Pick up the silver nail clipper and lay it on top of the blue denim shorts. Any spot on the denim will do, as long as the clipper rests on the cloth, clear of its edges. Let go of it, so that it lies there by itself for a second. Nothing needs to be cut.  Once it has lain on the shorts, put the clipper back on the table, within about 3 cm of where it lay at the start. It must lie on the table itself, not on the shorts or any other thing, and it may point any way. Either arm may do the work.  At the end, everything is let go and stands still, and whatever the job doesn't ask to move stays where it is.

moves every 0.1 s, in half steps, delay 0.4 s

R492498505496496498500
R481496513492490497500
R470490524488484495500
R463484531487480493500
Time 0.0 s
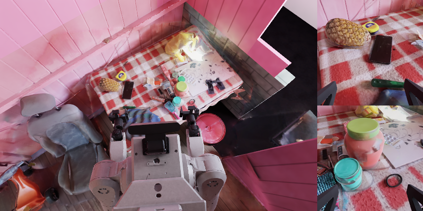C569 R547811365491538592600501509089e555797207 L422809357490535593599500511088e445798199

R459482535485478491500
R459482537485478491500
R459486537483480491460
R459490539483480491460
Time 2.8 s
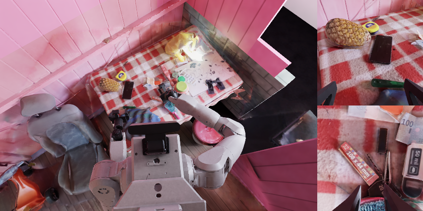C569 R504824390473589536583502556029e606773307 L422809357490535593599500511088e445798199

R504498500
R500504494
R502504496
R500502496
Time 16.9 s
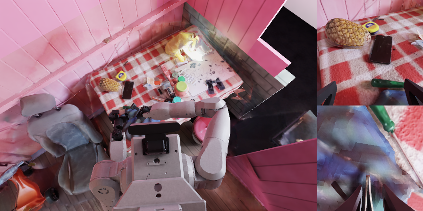C569 R460833355473594521552495586026e580756338 L422809357490535593599500511088e445798199

R502504494498500500493
R502502498500498498493
R500498500500500498495
R500498502500500500495
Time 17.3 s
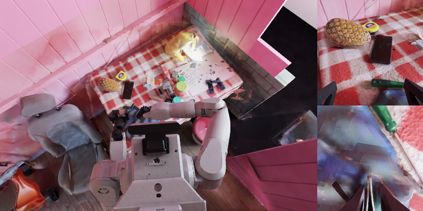C569 R460833355472594521551496586019e580757338 L422809357490535593599500511088e445798199

R502500502500500500495
R502500500500500500495
R500500500500500500495
R500500500500500500506
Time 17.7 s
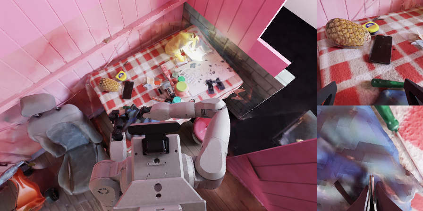C569 R460833354472594521551496586010e580757338 L422809357490535593599500511088e445798199

hold
hold
hold
R500482500
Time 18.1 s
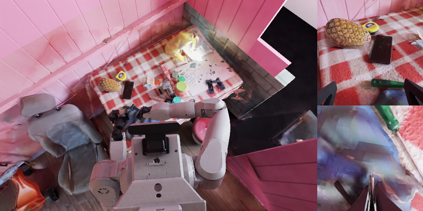C569 R460834354472594521551496586009e580757338 L422809357490535593599500511088e445798199

R500462500
R513442515500502500500
R525434534502504502500
R543452558504512500500
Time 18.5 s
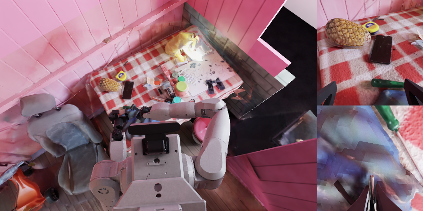C569 R460833354473594520551496586010e580757338 L422809357490535593599500511088e445798199

R555476565502518500500
R557490561500520500500e540468501
R537496537500512500500e524470506
R535494543502512498500
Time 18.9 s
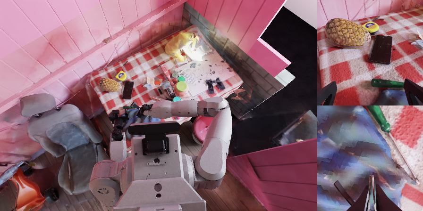C569 R462824357472594520552497585010e584754338 L422809357490535593599500511088e445798199

R538492551502516502500
R551494560502520502500
R542498546502514500500
R540498545500514500500
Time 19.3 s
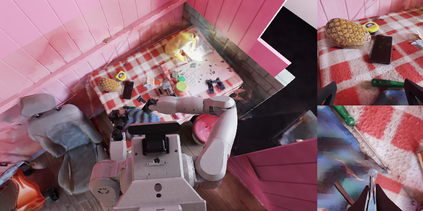C569 R472823366476594523560496580010e591749338 L422809357490535593599500511088e445798199

R540494549500516500500
R549492560502520502500
R538494547502514500500
R539496543500514500500
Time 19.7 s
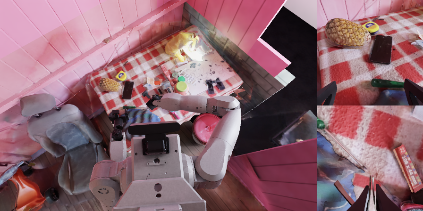C569 R480823375478594526568496573010e595747337 L422809357490535593599500511088e445798199

R540496547500516500500
R549494558502518502500
R540496547502514500500
R540500545502514500500
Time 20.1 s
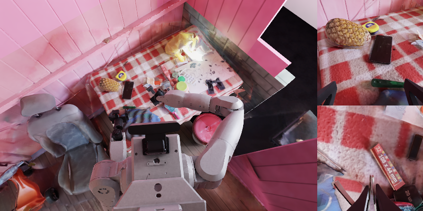C569 R488823383481594528575496566010e599746336 L422809357490535593599500511088e445798199

R542504550502514502500
R547506558502518502500
R539504541500514500500
R528526530
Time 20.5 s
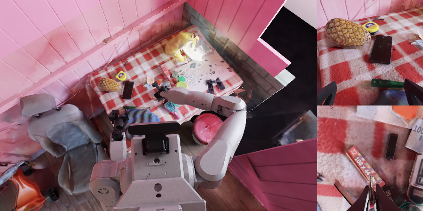C569 R496823391484594529580496559010e601744335 L422809357490535593599500511088e445798199

R516546521
R516552523
R511540507
R502530502
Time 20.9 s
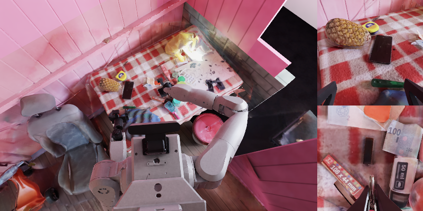C569 R504824400486594531586496552010e603744334 L422809357490535593599500511088e445798199

R496528502
R496528504e489524493
R496524504e491524491
R496526496
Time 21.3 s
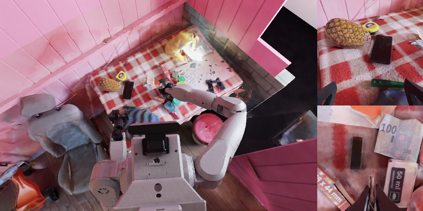C569 R507833403486594530586496551010e602746333 L422809357490535593599500511088e445798199

R498516498
R498510502
R498510502
R498512502
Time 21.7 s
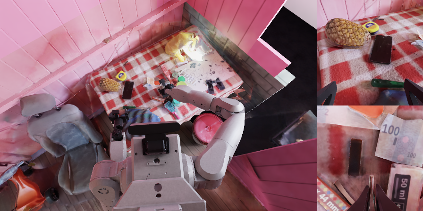C569 R506837404486594531586496551010e601749332 L422809357490535593599500511088e445798199

R496514502
R496512502
R498506500
R496498502e498508496
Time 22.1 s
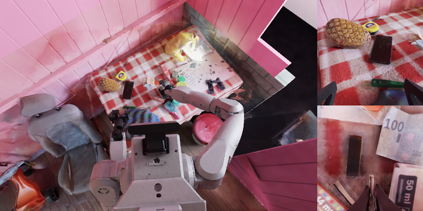C569 R507840404486594531586496551010e600751332 L422809357490535593599500511088e445798199

R498498504e500508496
R498500500
hold
hold
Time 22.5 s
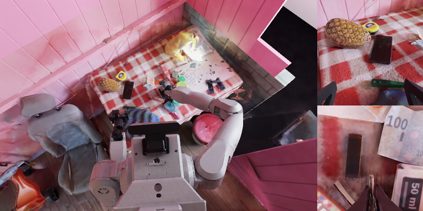C569 R507842403486594531586496551010e599752332 L422809357490535593599500511088e445798199

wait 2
R500500500500500500517
R500500500500500500517
R500500500500500500513
hold
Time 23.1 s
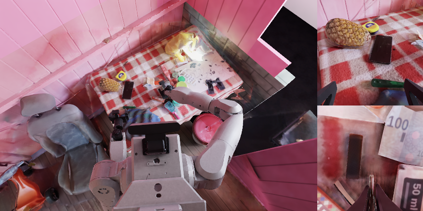C569 R506842403485594531586496551010e599752331 L422809357490535593599500511088e445798199

hold
hold
hold
R500494500
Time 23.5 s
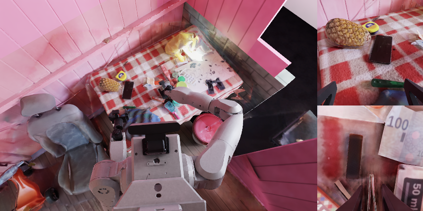C569 R506842403485594531586496551025e599752331 L422809357490535593599500511088e445798199

R502488500
R500478500
R502470502
R502454502
R502442500
R507432485502500500515
R514426473502500500515
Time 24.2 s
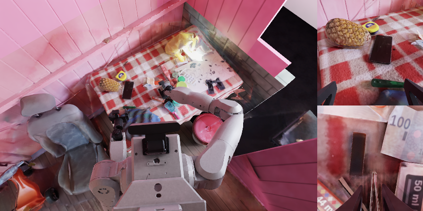C569 R506840402485594530586497552025e600752331 L422809357490535593599500511088e445798199

R517438467500498500520
R518452473500500500513e534462497
R511474485500500500507e518472501
R504484500
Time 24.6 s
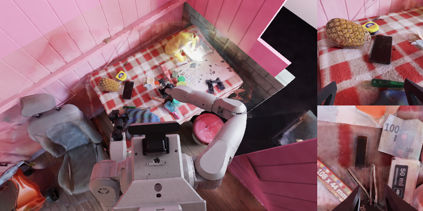C569 R506829400485594531586496551034e604748331 L422809357490535593599500511088e445798199

R502494506
hold
hold
hold
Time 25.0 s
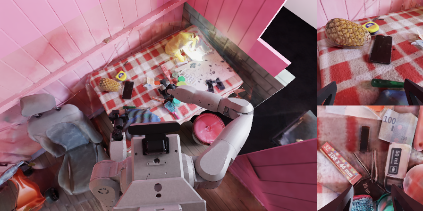C569 R509821395485594530585497552049e609743330 L422809357490535593599500511088e445798199

hold
hold
hold
hold
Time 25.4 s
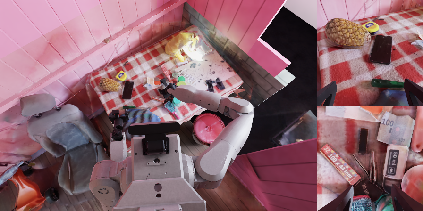C569 R509820396485594531585497552049e610742330 L422809357490535593599500511088e445798199

hold
hold
hold
hold
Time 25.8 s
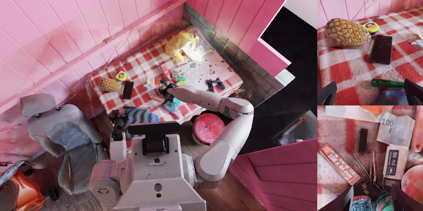C569 R509820396485594531585496552049e610742330 L422809357490535593599500511088e445798199

hold
hold
hold
hold
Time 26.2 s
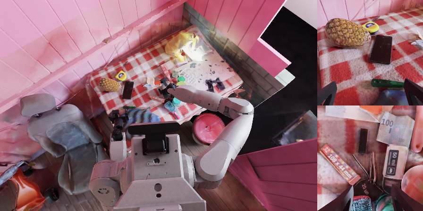C569 R509820396485594531585496552049e610742330 L422809357490535593599500511088e445798199

done
